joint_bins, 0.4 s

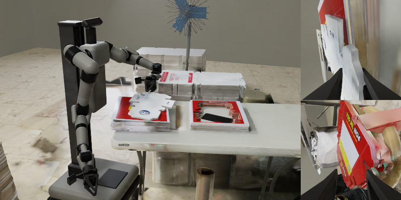R joints 25 -1 51 -87 99 10 -1, 276 -559 -189, 63 -68 -38, -27 26 -93, 40. L joints 26 81 22 -134 -30 -61 -13, 292 121 86, 5 -89 -45, -9 44 -89, 27. Camera 947 -1660 726, -32 88 -34, 94 34 0

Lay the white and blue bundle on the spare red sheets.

128 128 128 128 128 128 128 112 142 128 153 139 135 111 129 77
